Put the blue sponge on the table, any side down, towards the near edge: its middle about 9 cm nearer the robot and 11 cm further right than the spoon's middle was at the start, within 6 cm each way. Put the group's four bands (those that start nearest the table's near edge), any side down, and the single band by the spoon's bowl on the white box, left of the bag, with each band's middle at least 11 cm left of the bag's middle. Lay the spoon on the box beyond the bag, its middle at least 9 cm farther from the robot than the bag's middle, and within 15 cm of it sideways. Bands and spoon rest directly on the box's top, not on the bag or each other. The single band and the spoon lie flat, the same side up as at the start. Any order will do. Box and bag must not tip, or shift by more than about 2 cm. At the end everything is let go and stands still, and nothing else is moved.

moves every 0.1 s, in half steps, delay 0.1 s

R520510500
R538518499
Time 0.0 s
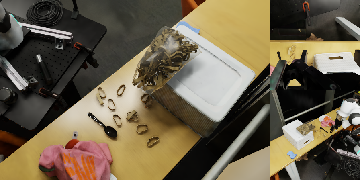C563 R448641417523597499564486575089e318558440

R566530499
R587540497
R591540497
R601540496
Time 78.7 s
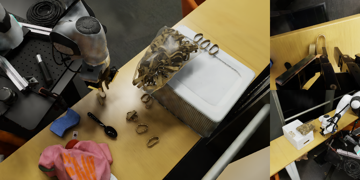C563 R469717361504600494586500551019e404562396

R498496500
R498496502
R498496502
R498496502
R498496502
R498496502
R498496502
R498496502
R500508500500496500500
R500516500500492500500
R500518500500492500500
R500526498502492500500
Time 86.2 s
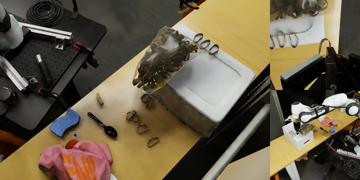C563 R546662415506599510431497572001e422577406

R557578466494484498499
R546572472494492498499
R538566475494496498499
R532560480492498495499
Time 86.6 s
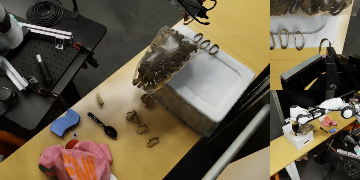C563 R550671411505599511426496567001e427585404

R529552484492500495499
R529546488492500495499
R529540488493500493499
R529534490493500493499
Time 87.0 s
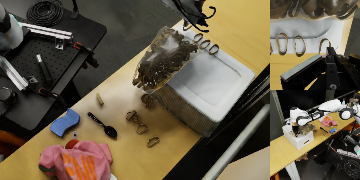C563 R550677411503599512426495567001e429589403

R529534490491500493499
R529534490491500493499
R529536492491500493499
R529534492491502493499
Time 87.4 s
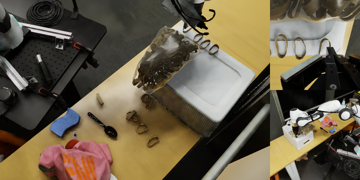C563 R551679410503599512426495567001e430590403

R529530492491502493499
R529524492491502493499
R527520492491500493499
R527518492491500493499
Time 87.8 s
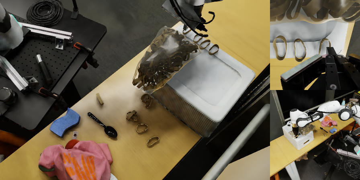C563 R551681410503599512426494567001e430591403

R527516494491500493499
R527518494491500493499
R522516496493502493514
R516512499494502496511
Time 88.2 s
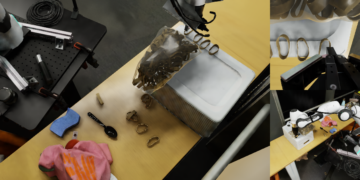C563 R553682410506599509425498566004e431592404

R508506499496504498508
hold
R500496498
R498496498
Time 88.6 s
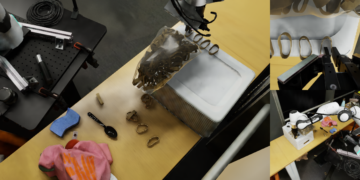C563 R555683410507599508426500567012e431593405

R496498498
R496500500
R496500500
R496500500
R496500500
R496500500
R496500500
R496500500
R496500500
R496500500
R496500500
R496500500
R496500500
R496500500
R496500500
R496500500
R496498500
hold
R498496500
